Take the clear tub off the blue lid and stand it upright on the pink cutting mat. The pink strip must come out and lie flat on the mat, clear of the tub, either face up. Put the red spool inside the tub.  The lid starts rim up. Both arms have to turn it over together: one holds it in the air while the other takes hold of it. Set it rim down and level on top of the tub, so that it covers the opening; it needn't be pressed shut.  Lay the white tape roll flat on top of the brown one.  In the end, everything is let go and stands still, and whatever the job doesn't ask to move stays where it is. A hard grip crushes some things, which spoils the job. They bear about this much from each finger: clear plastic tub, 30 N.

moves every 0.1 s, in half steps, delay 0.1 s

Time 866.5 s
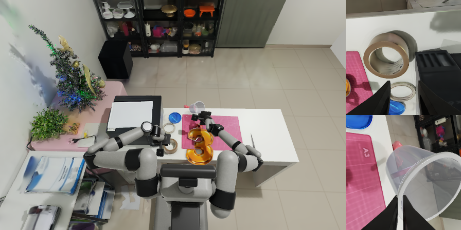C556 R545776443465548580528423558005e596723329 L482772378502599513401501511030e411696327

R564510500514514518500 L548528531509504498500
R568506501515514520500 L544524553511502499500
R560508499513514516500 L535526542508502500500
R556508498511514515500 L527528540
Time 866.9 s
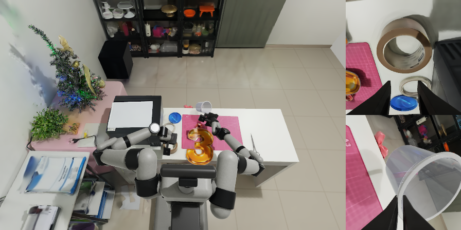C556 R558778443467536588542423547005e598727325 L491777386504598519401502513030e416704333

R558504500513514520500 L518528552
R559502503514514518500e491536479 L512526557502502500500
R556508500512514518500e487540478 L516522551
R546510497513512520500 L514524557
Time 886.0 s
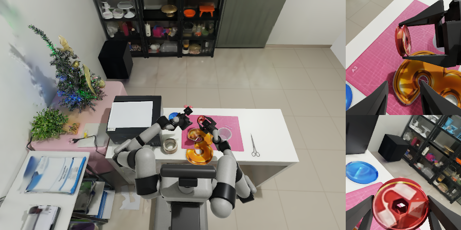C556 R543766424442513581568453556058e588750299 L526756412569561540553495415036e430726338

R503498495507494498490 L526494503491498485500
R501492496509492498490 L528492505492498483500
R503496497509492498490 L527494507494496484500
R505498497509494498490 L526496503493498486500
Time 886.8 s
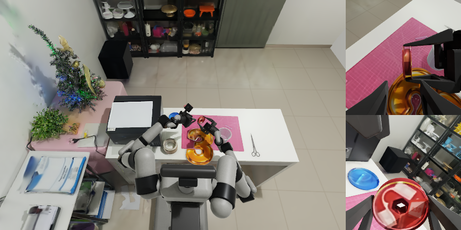C556 R543764422435504576563446556058e588750300 L531754416575552540555483418036e435731339

R502496500506496500490 L520494503496498491500
R502496500 L514496502496498493500
L513496499495500495500
L511498497
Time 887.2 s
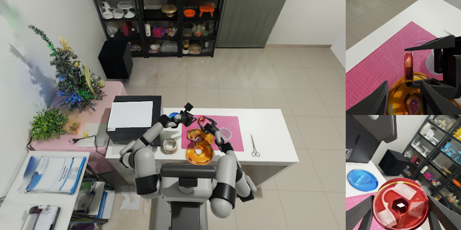C556 R543764422434503575562445556058e588750300 L533754417576551540555481419036e436732339

L511498497
L512496495
L509496496
L507496498
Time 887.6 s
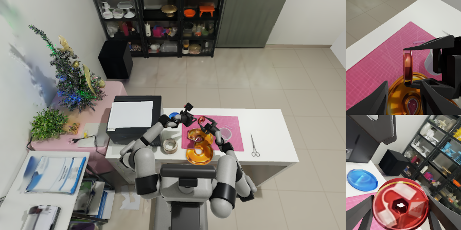C556 R543764422434503575562445556058e589750300 L533754417577550539555479419036e436732339

L504496499
L504498501
hold
hold
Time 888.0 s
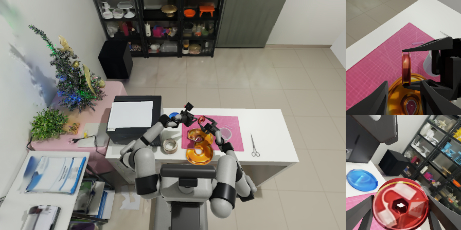C556 R543764422434502575562445556058e589750300 L534753417577550539555479419036e438732340

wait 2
L521514507
L544530515
L548530514
L540518514
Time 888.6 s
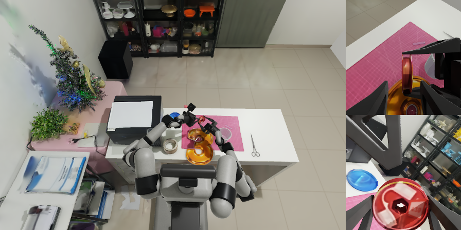C556 R543764422434502575562444556058e589750300 L539758418577550539555478419036e441732341

L526506513
L517504506
L510502502
hold
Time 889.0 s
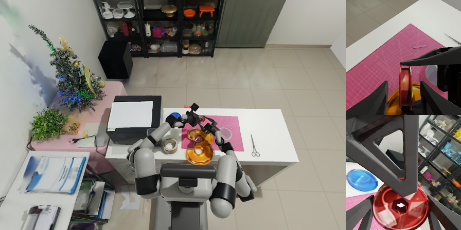C556 R543764422434502575562444556058e589750300 L543760420577550540555479419036e446733343

L500500498502502500464
L500500498502502499464
L500500498500502500480
L498500501500500500488
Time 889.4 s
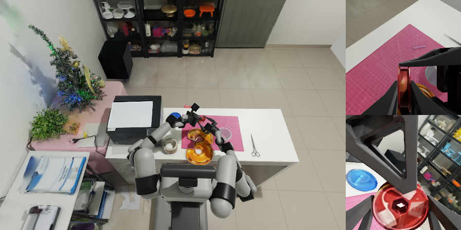C556 R544764422434502575561444556058e589750300 L544760420577549540555479419014e446733343

L498502500500500500488
L499502498500500500488
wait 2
R500500500500500500519
R500502500500500500519
R500502500498500500517
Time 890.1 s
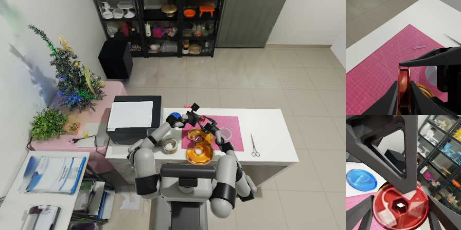C556 R544764422434502575561444556065e589750300 L544759420577549540555479419014e446733343

hold
hold
hold
hold
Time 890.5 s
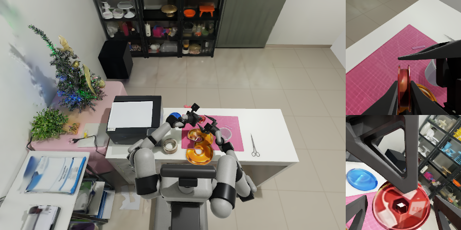C556 R544764422434503575561444556075e589749300 L544760420578549539555479419014e446734343

R522498479
R543496459
R557504446
R530510462
R536504478496504501500
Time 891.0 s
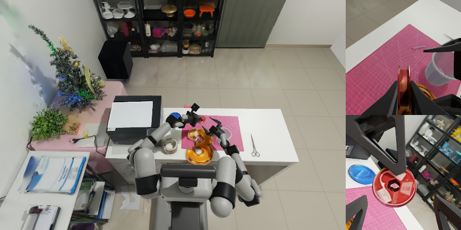C556 R552763416435503576561444556075e593747294 L544760420578549539555479419014e446734343

R557494488495506503500
R577494489496508501500
R544504490
R543506492496504501500 L523504491498502508490
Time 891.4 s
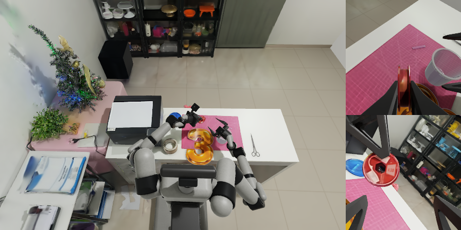C556 R562761413438504578564446554075e597744290 L544760420578549539555479419014e447733343

R559500494493506502500 L546508483497506518490
R580498496494510500500 L564506477497508522490
R550502496496506501500 L545490493501504513490
R549508494494506500500 L543494494501504513490
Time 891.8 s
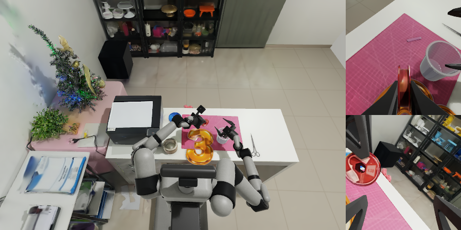C556 R574760413441505581567448553075e600742288 L552762416574558535554482417014e452732346

R561502495493508502500 L547506487499504518490
R580498496494510500500 L561506478499506520490
R550500496496506501500e517482498 L548492490501504513490
R550504496496506501500e515482500 L543494492500504515490
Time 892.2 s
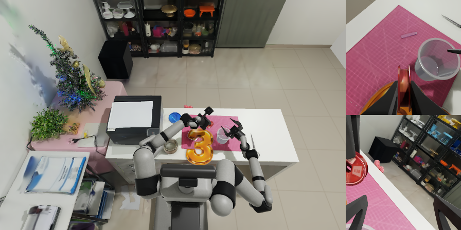C556 R587760412445508583570451551075e602739287 L562763413568566532553487416014e463730350

R561500495495506503500 L547504487499504520490
R580496496493510502500 L561504478499506520490
R552496497496506501500 L551490486501506511490e556492506
R549500496496506501500 L546492489501506513490e559490503
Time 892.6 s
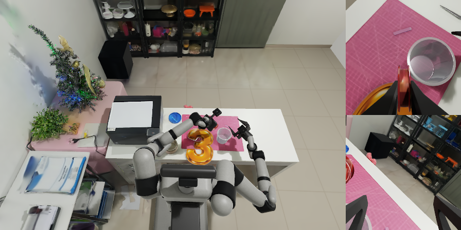C556 R597759412449509585573453549075e604737286 L569766410560574530552492415014e472727353

R563502495493506502500 L552504482497506518490
R577496497494508500500 L560506474495506519490
R552494499496506499500 L549494479499506512490
R539492500498506500500 L540488490501504511490
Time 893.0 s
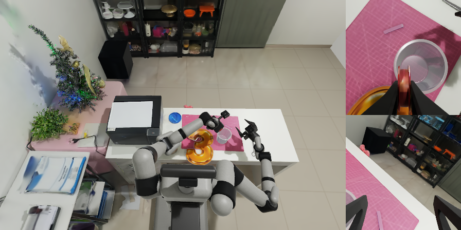C556 R610759411453513587576456548075e606735287 L579767406552581526550496413014e485723353

R541494500 L531498491501504513490
R544498499498506501500 L529500491501504513490
R533494500 L529492491500504508490
R525492500500502500500 L523492491500502506490e532484496
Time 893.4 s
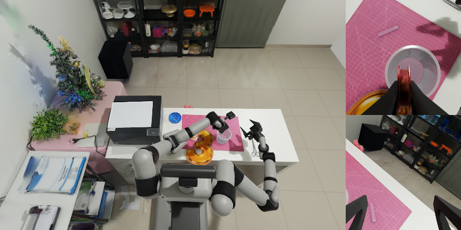C556 R616759410455514588578457546075e606734287 L583769406546585525549499413014e492719354

R525494500498504500500 L518496492500502506490e526490496
R518492501 L517498492
R516494502 L513500491497502503490
R515500500 L510500492
